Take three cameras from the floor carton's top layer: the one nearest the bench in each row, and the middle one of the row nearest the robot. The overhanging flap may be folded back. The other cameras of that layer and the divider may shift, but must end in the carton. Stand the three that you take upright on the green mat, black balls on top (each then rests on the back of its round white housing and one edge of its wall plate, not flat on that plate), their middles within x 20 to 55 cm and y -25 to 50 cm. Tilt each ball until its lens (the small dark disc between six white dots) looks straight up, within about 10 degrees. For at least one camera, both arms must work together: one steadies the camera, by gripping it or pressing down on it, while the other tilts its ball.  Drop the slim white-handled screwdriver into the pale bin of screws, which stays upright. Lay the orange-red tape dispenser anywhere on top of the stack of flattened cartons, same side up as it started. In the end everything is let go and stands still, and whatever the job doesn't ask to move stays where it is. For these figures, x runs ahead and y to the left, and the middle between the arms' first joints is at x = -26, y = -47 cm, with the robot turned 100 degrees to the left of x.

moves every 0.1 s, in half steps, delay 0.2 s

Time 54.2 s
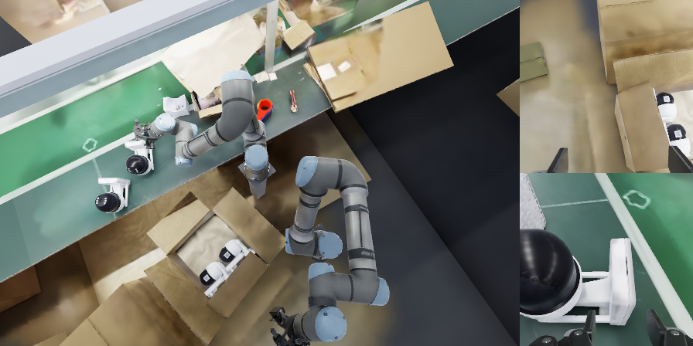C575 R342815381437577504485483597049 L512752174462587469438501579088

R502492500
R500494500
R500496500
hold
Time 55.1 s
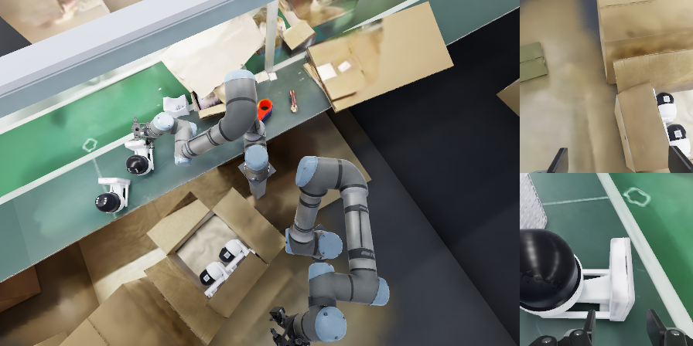C575 R343814380438578505485482597049 L512752174462587469438501579088

R487512328530506493500
R493502303536504496500
R501492297538502503500
R506482310537500507500
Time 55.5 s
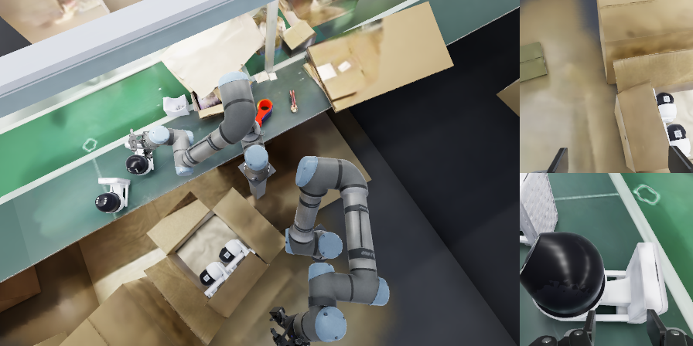C575 R341816364441580513486474596049 L512752174462587469438501579088

R509480350529500509500
R508484397521500507500
R506490440511500505500
R503494468505500503500
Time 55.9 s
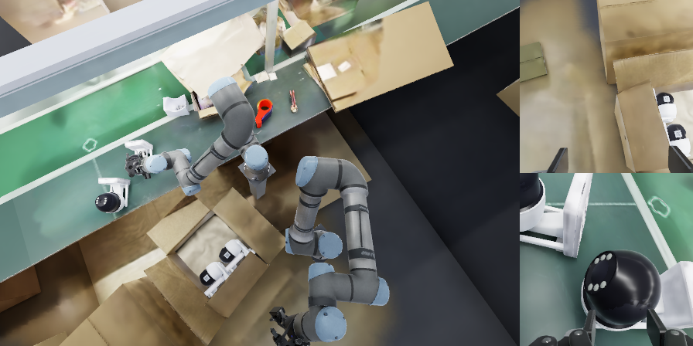C575 R342814343440576525487460591049 L512752174462587469438501579088

R501498486
R499498494
hold
hold
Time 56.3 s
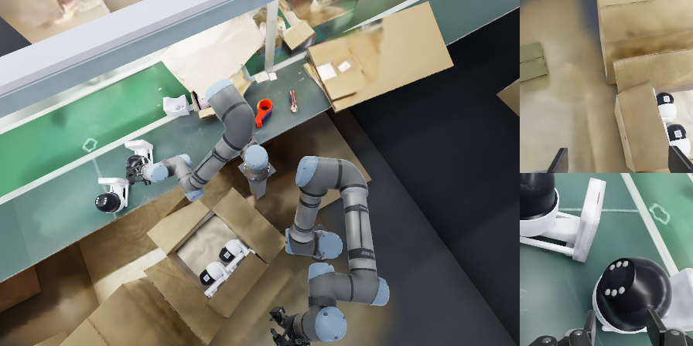C575 R342813339439574526488458590049 L512752174462587469438501579088

hold
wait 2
R490506500500504500460
R480512499498506500460
R469516499496510499460
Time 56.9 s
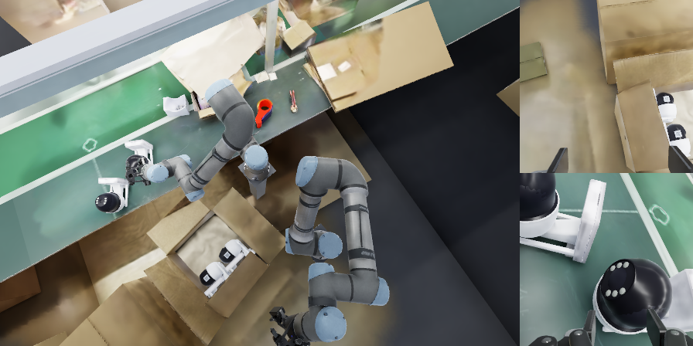C575 R342813339438574526488458590049 L512752174462587469438501579088

R463518500496512499490
R459520501494514499466
R457520498494514499481
R457522500494514499492
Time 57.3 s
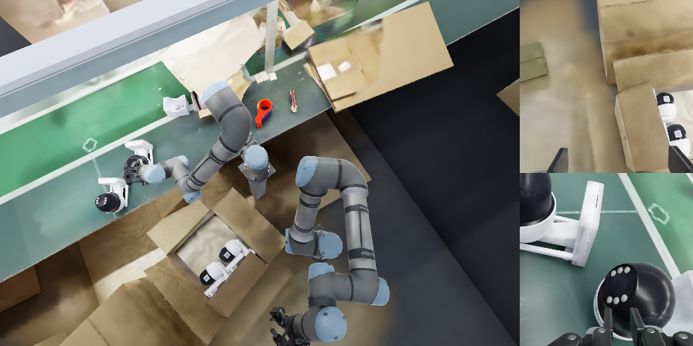C575 R338815339440575528491459591009 L512752174462587469438501579088

R457522498494514499492
R457522500494514499500
R457522500494514499500
R455522500494514499500
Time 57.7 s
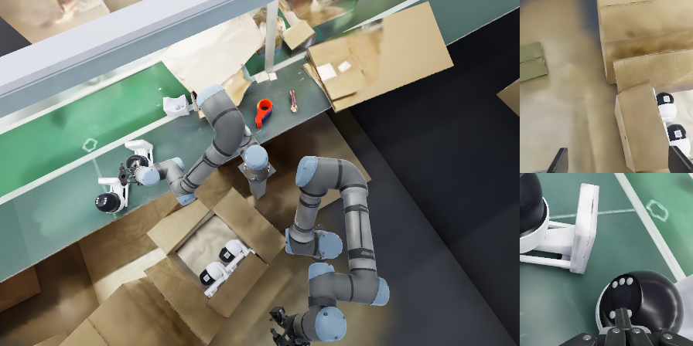C575 R333817338441575529497462592001 L512752174462587469438501579088

R455522500494514501500
R459522501494514501500
R464522504494512499500
R474522512496510499500
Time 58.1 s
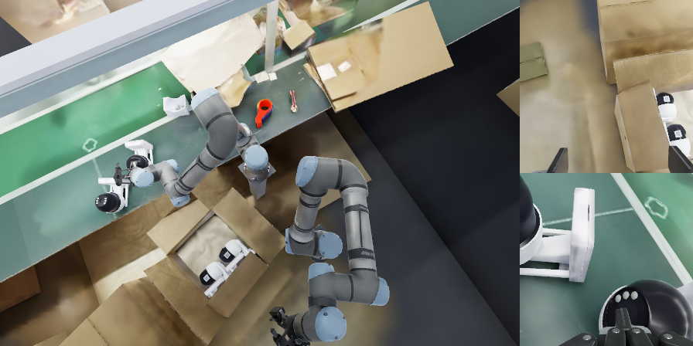C575 R328819338443576531502464593001 L512752174462587469438501579088

R483522521498506500500
R492510527492504500500
R495498530484502500500
R499486531477500501500
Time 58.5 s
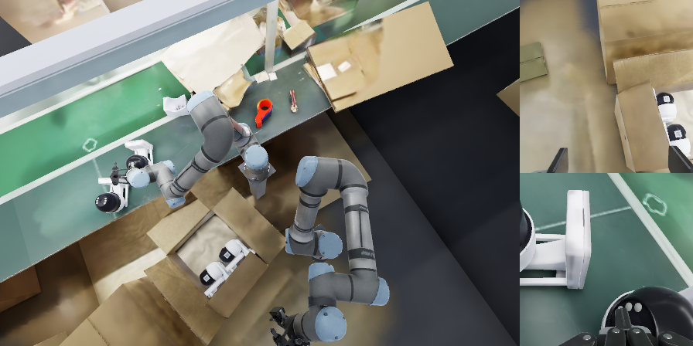C575 R325822340444577532506466594001 L512752174462587469438501579088

R501480529473500502500
R503474531469500501500
R503474531469500501500
R504476534469500501500
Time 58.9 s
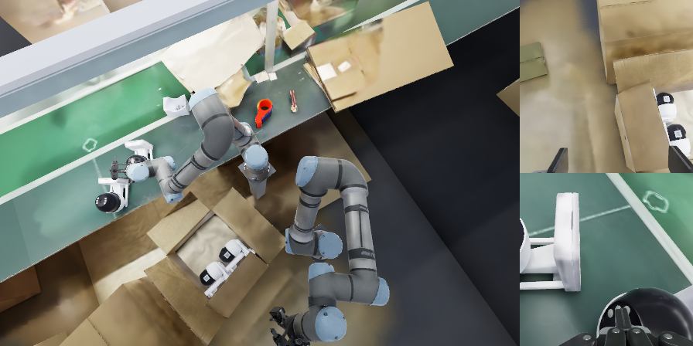C575 R324820343444579524506475597001 L512752174462587469438501579088

R504478536469500503500
R505482538469500503500
R505486540467500502500
R505490540467500502500
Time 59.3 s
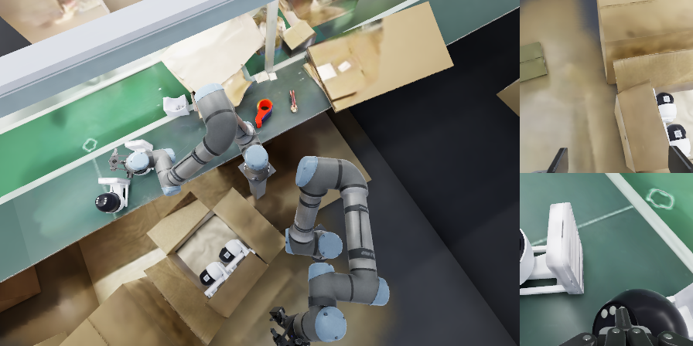C575 R324817347443581513506488599001 L512752174462587469438501579088

R504494542467500500500
R504498542469500501500
R506502543469500501500
R507506541471500501500
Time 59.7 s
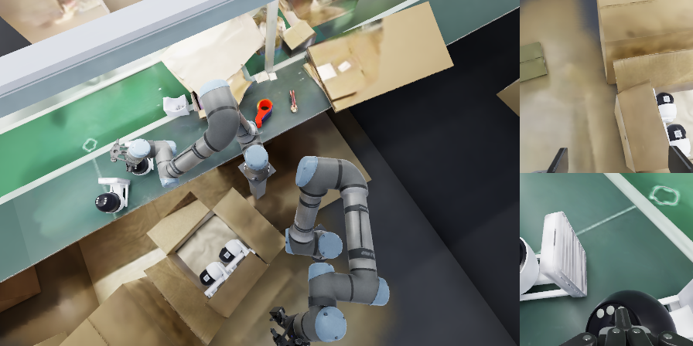C575 R325816351442582502506502600001 L512752174462587469438501579088

R505510540473500502500
R505498530479500501500
R503486521487500501500
R512478509492500500514
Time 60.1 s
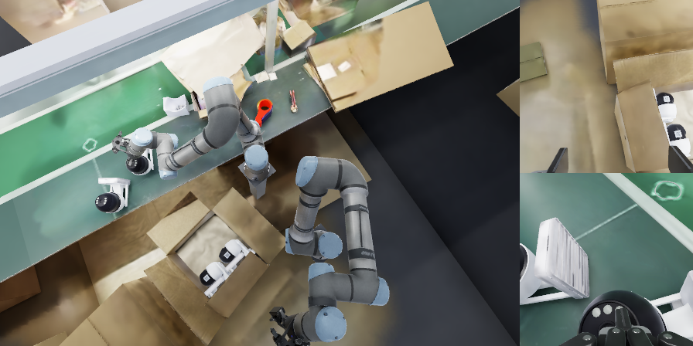C575 R325816356442581492506514599001 L512752174462587469438501579088

R520472501496500499507
R519474496498500500507
R526476494500500500514
R531478491
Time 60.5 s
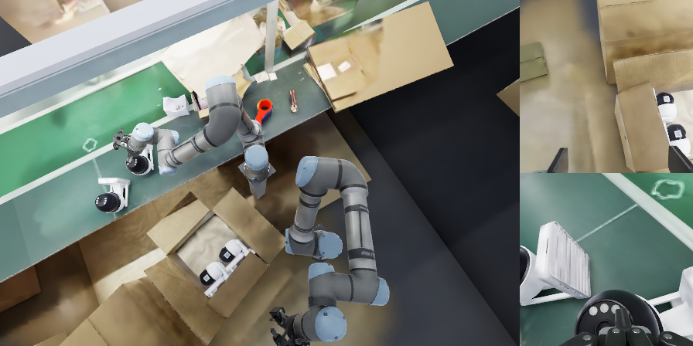C575 R326813357441580490507517598012 L512752174462587469438501579088

R529484492500500500506
R531482491500500500515
R533480489500500498509
R529484490500500498508
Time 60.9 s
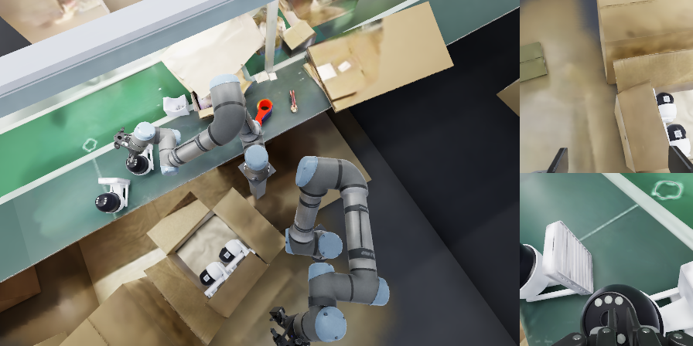C575 R329811356441580490507517598015 L512752174462587469438501579088

R531482491500500498515
R533480489500500500508
R529484490500500500507
R531482491500500500514
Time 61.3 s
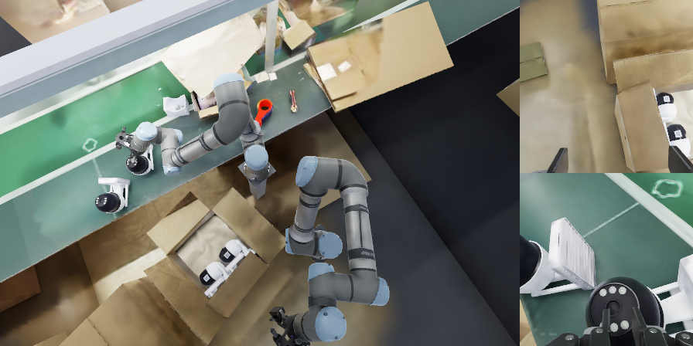C575 R333808355442581490507517598023 L512752174462587469438501579088

R533480489500500500508
R529484490500498500507
R531480491500498500513
R531476491500500500507
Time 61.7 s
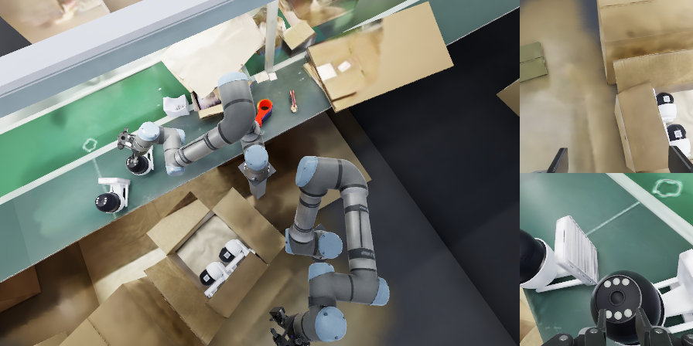C575 R336806353441580490507517598036 L512752174462587469438501579088

R526480494500500498506
R522474495500500498506
R519470496
R515474497
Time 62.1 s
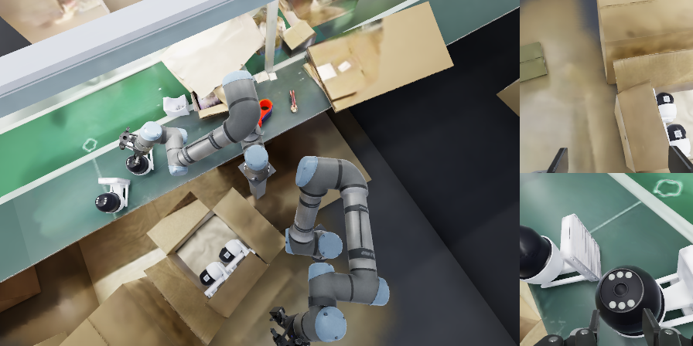C575 R339803352442580490506517598043 L512752174462587469438501579088

R511478498
R506486499
R504492499
R502496500
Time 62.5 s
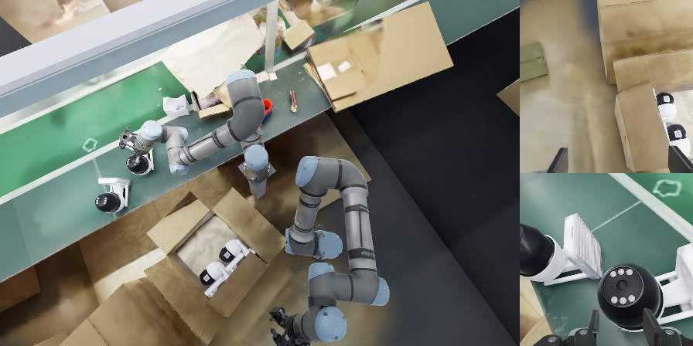C575 R341801352442581490506517598043 L512752174462587469438501579088

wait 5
L497502497
L488510489504500501500
L473524477510500500500
L451544464518500500500
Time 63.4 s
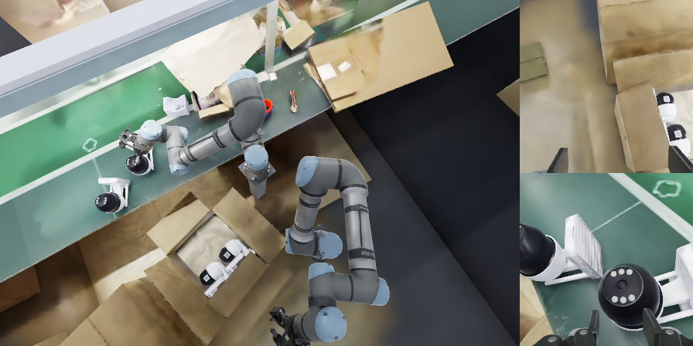C575 R341800352442581490506517598043 L512752174462587469438501578088

L427564452525500500500
L400588444531500499500
L374618443536498496500
L346650447541498493500
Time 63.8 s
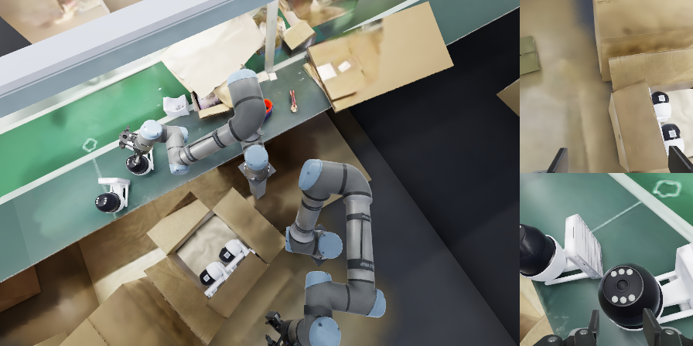C575 R341800352442581490506517598043 L506758169462589476438494578088

L320682462544498490500
L354650476535498490500
L336676496536498486500
L322708522537498482500
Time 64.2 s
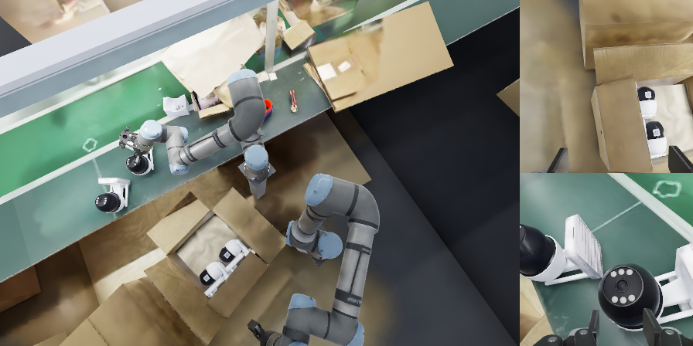C575 R341800352442581490506517598043 L488776163465593492437483576088

L357670524528498484500
L338710550532498479500
L381658544523498483500
L361702574526498477500
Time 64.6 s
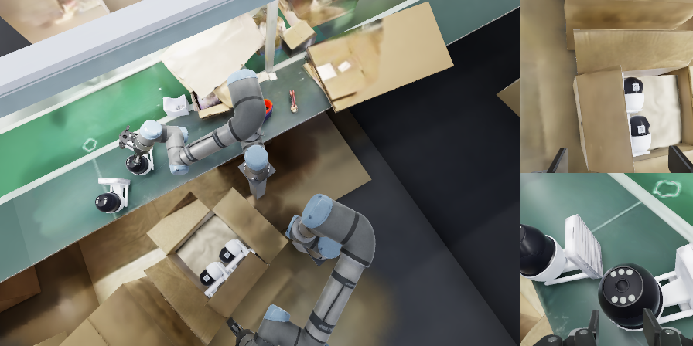C575 R341800352442581490506517598043 L469798165471596505435477572088

L349746608527498471500
L379706597522498476500
L374746633521498470500
L412684605516500477500
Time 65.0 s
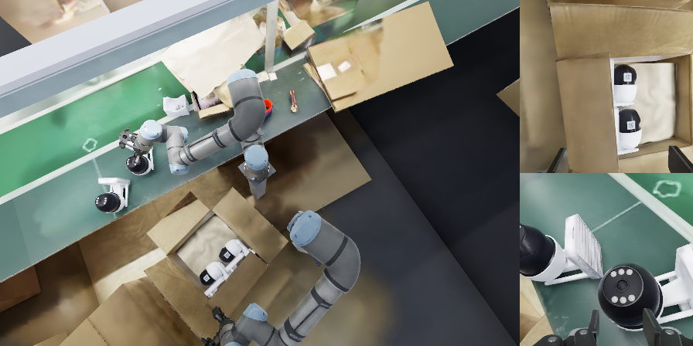C575 R341800352442581490506517598043 L452823174480597515432475569088

L412724639515500473500
L437670609511500478500
L439714646511500472500
L456664615507500479500
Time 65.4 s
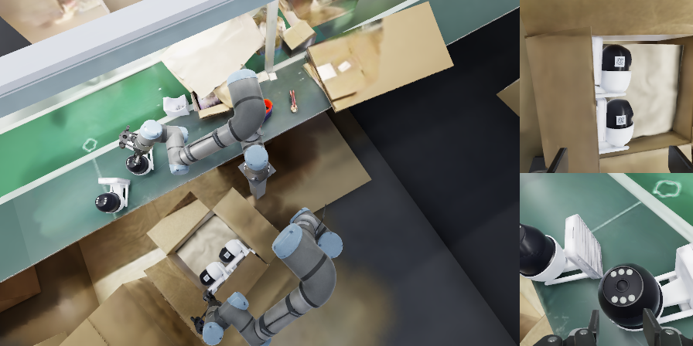C575 R341800352442581490506517598043 L441848188490597522429478567088

L463706649506498473500
L476734679505498468500
L485694649504500474500
L500710666503500472500
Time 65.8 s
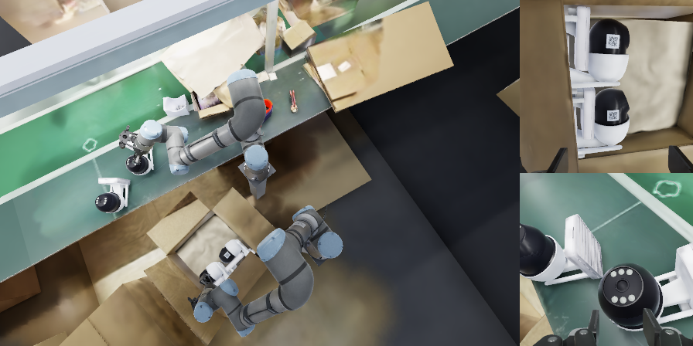C575 R341800352442581490506517598043 L435870204501597525427483566088

L517712671503500472500
L518666634501500478500
L529666636499500477500
L536652626499500477500
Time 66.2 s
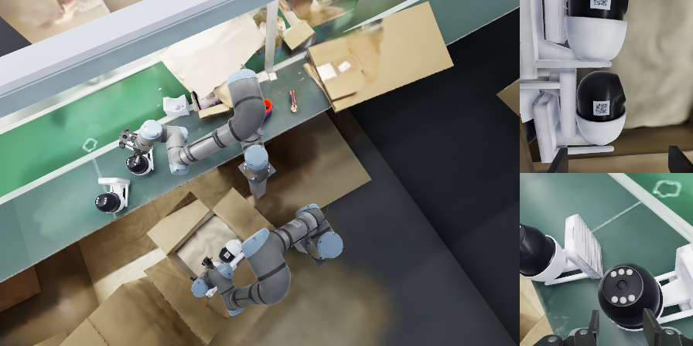C575 R341800352442581490506517598043 L435896224512596527425491566088

L539636614498500481500
L534608590498500483500
L525574561498500489500
L516544537499500494500
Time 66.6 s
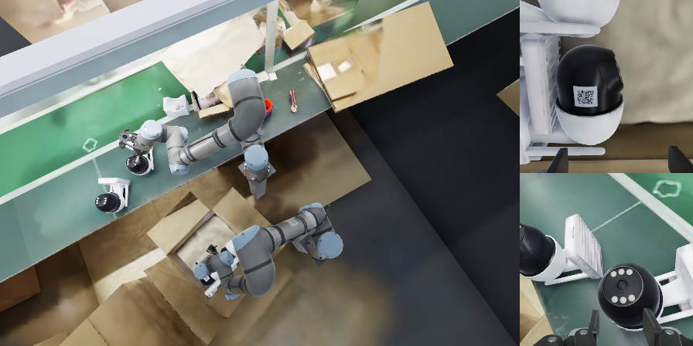C575 R341800352442581490506517598043 L439913238520594526425497566088

L508524518
L504512509
L501506504
L501502502
